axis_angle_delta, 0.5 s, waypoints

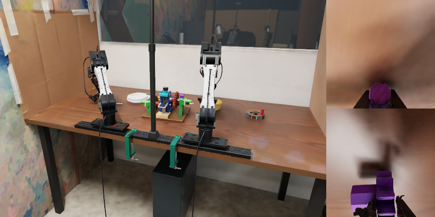R 304 -197 48, -21 1 -98, -5 -100 0, 14. L 359 475 15, 12 -45 -89, 95 31 -3, 14. Camera -982 -405 575, 88 32 -36, 34 -94 0

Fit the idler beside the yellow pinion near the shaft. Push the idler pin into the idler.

right position: 0.1 0.3 4.8; rotation: -0.21 -0.94 0.27 3.0; gripper: 0.0
left position: 0.0 -1.1 4.8; rotation: -0.91 0.36 0.20 0.3; gripper: 0.0
